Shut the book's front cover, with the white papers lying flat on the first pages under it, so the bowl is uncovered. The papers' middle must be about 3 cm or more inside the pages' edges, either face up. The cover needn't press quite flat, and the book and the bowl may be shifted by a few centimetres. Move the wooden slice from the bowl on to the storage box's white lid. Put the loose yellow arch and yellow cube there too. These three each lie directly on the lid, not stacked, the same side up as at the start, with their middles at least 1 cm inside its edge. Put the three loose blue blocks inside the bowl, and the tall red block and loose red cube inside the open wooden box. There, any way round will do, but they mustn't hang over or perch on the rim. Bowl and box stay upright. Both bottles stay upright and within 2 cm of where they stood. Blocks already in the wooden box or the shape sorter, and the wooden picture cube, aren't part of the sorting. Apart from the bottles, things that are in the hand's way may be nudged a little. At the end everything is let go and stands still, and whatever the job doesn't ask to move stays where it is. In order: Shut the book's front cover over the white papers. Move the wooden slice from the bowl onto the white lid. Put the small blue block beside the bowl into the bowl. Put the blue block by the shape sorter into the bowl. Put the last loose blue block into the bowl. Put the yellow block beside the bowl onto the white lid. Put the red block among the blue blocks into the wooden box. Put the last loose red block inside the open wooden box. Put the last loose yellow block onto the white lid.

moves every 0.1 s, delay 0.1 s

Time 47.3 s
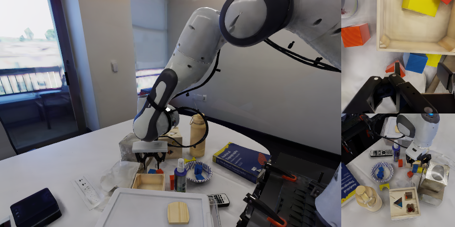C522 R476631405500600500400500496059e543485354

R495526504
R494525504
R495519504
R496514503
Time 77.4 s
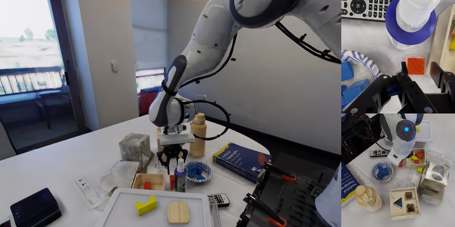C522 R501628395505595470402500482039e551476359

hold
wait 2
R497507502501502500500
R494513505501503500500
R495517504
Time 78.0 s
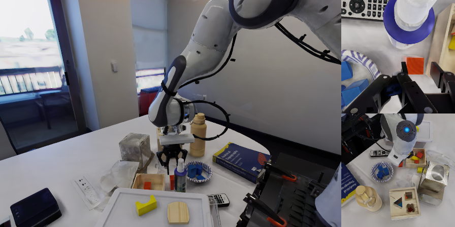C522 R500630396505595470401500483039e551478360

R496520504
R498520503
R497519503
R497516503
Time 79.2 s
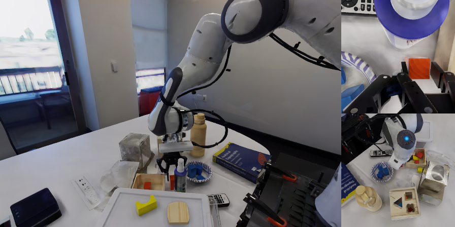C522 R500638396505595470401500484039e548483362

R502500499
R502499499
R502498499
R501497499
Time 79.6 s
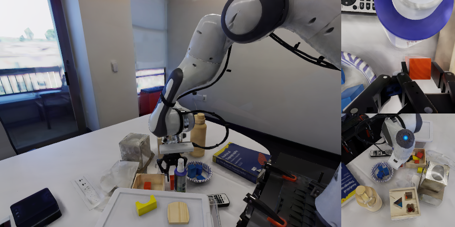C522 R500638396505596471401500484039e548483362

R500497500
R500497500
R500497500
R500497500
R500497499
R501498499
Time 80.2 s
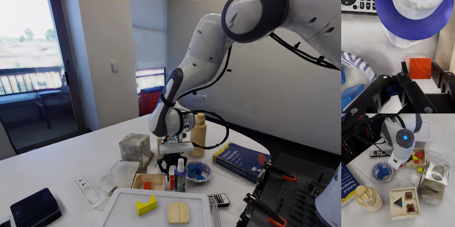C522 R500638396504596471401500485039e548483362

R501499499
hold
hold
hold
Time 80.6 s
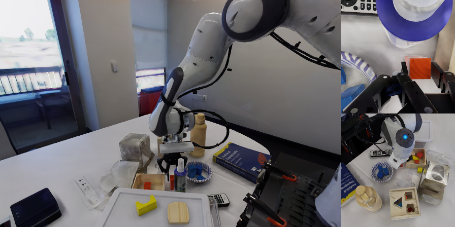C522 R500638396504596471401500485039e549483362

hold
R500500500499500499460
R500500500499500499460
R500500500499500499463
R500500500499500499471
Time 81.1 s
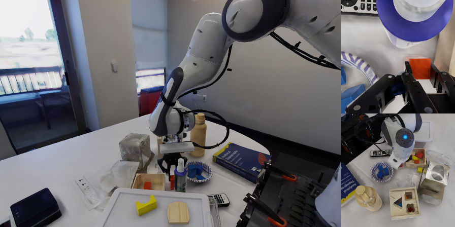C522 R501638396504596471401500485029e549482362

R504486497499500499471
R507473495500500500471
R507448495
R507427494
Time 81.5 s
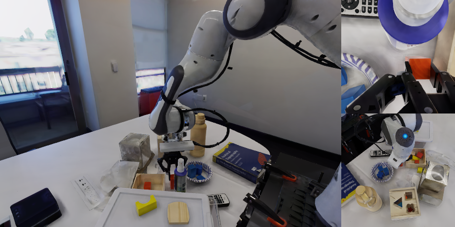C522 R500631395503595470401499485029e552477360

R488422492500504499490
R469426490501508498490
R446465492502511497490
R430505496502512496490
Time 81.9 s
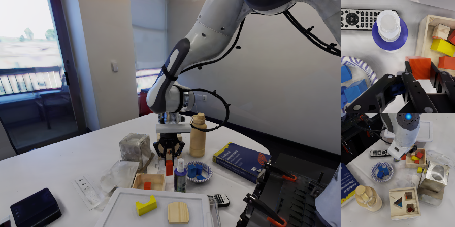C522 R490610392499595468400497493029e554470356

R445542501502509496490
R463568506502505496490
R483573507502503497490
R492567509502502498490
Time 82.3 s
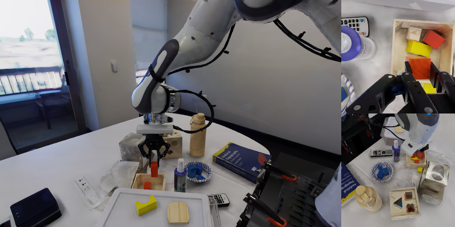C522 R481621390501595469400500497029e549476356

R493551508502502500490
R491538506
R490527505502502502490
R490522505
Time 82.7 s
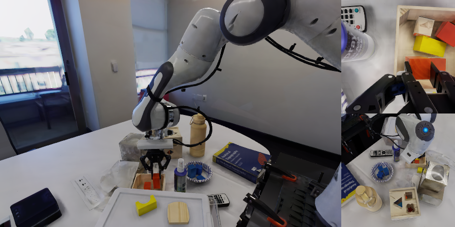C522 R482633391503595469400502498029e545485358

R493517503
R496513502
R496511502
R495510502
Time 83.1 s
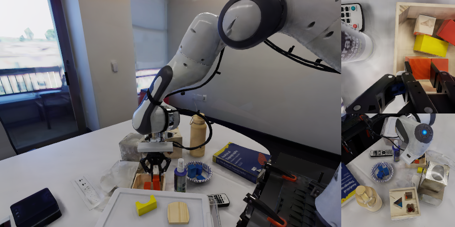C522 R482634391502595469400502498029e545487358

R496509503
R496509503
R496509503
R496509502
R496509501
R497507501
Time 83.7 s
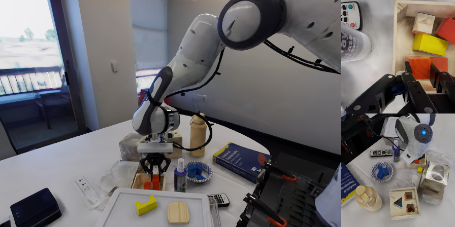C522 R482636391501595470400501499029e544487358

R498504501
R498501502
R497499502
R498500501
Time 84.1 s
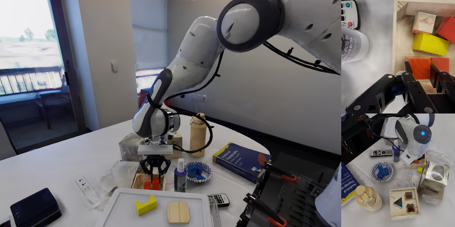C522 R481637391500596471400500499029e544488359

hold
hold
hold
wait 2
R501499500499500499514
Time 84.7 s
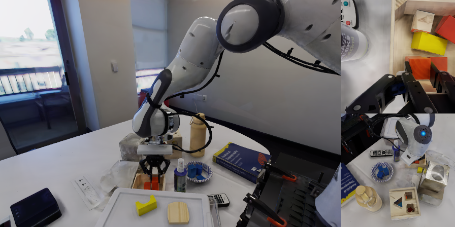C522 R481637391500596471400500499029e544488359

R501499500499500499511
R501499500499500499511
R501499500499500499505
R505484498500499500500
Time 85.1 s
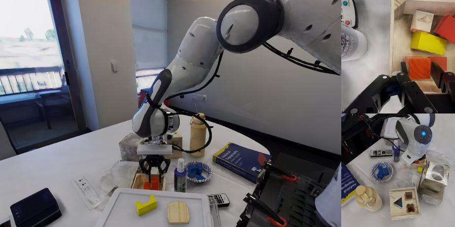C522 R480637391500596470400500499040e544488359

R509470498500499501500
R504456507503493509500
R501445516505487517500
R495454526508483524500
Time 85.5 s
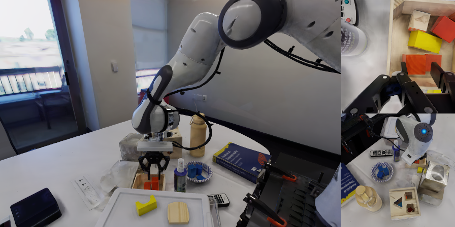C522 R478628396493596473401490491040e548484361

R491467530510481528500
R490489530511481527500
R489505529512481525500
R490522522511485519500
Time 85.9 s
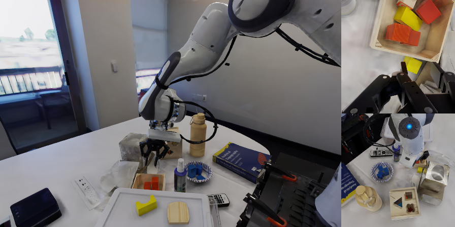C522 R474624405473594478409468473040e554481367

R490535516509489514500
R493536508507493509500
R493531502505497505500
R496519499504499503500
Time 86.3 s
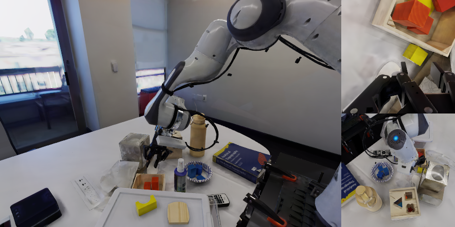C522 R474634409465592481416460462040e557488375

R497507497503500503500
R497499499503500502500
R498496500502500502500
R499496501
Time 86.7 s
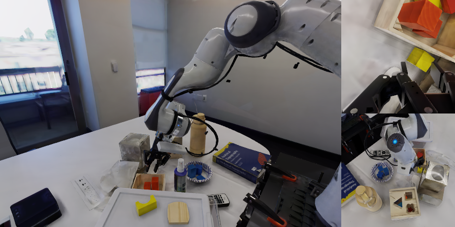C522 R474636408465592481417460462040e556490377

R499496501
R499496500
R499496500
R499497499
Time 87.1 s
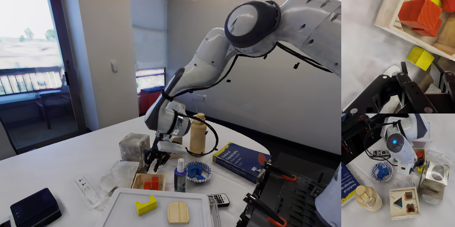C522 R473636409463591482417459461040e557490377

R501498499
R503499498
R504499498
R503499499
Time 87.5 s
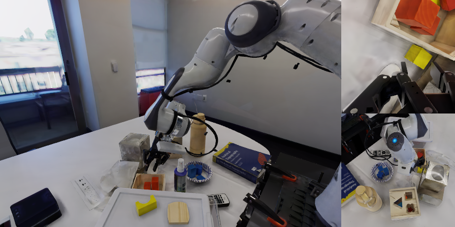C522 R473636408463591483417459461040e557490377

R502498499
R501497500
R501497500
R500497500
R501498499
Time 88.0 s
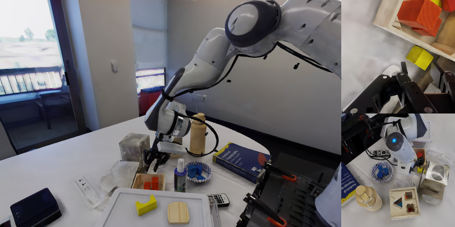C522 R473636408463591483417459461040e557490377

R501498499
hold
hold
hold
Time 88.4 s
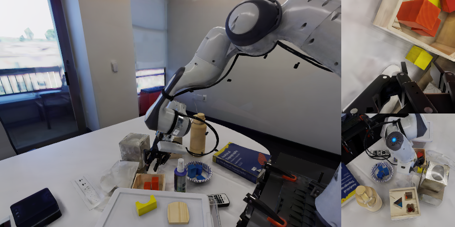C522 R473635408463591483417459461040e557490377

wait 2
R495506501
R490511502
R487518501
R484525500
R485527500
R486527500
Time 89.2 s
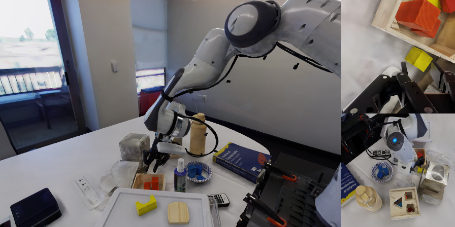C522 R472637407463591482418459461040e556492377

R488524502
R488521503
R493516504502501499500
R498513504503501498500
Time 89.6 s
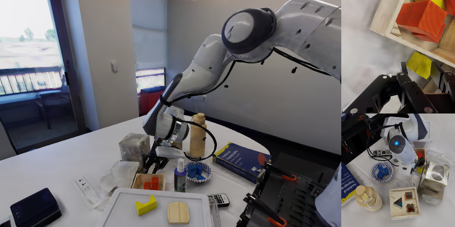C522 R471641406464591481417459461040e555495377

R502511504504501496500
R506510505504501494500
R506509505504501494500
R505507504503501495500
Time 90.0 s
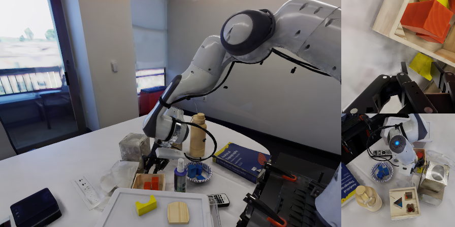C522 R473643406466593483416462460040e554495376

R502505504503500496500
R502504504502500497500
R502504504502501497500
R502504504502501497500
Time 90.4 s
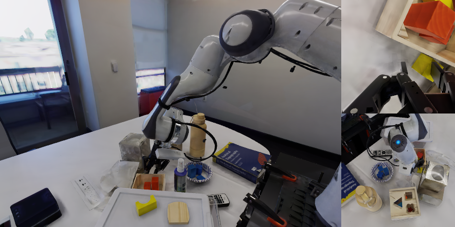C522 R473643407467593484416463460040e553495375

R501504503501500497500
R501504502
R501504501
R501504501
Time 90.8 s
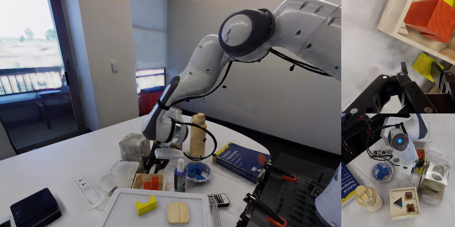C522 R473643407469594486415466460040e552495374

R501504501
R501504500
R500504500
R500504499
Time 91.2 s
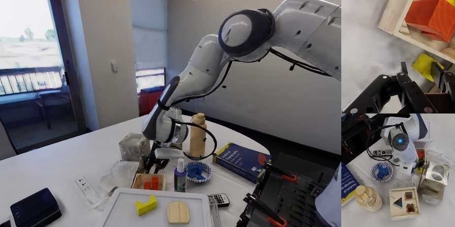C522 R473643408469594486415466460040e552495373

R500504499
R500504499
R500504499
R503496498
R507487497
R505483498502493502500
R503479499505486504500
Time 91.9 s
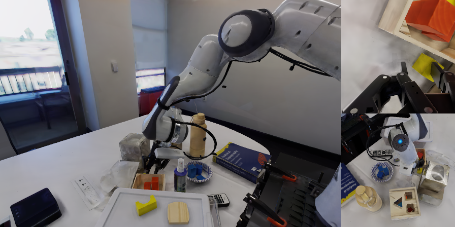C522 R473643408469594485415466459040e552495374

R497479500508476507500
R491480500510468510500
R487481501512463513500
R485483501514460515500
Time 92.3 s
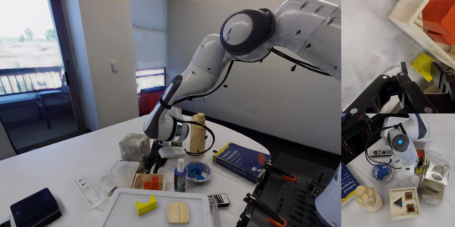C522 R473641408469594484432466435040e555495377

R485487502514462515500
R486490502514465515500
R486490501513470513500
R485490501512475512500
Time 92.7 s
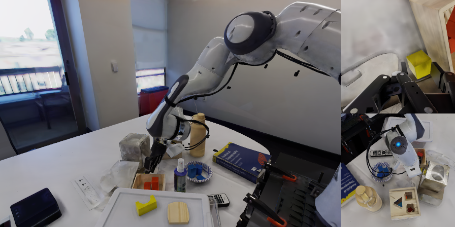C522 R471640409465592482464469412040e559497382

R485489498509482510500
R485487496507487508500
R486487493505492507500
R487487490504495506500
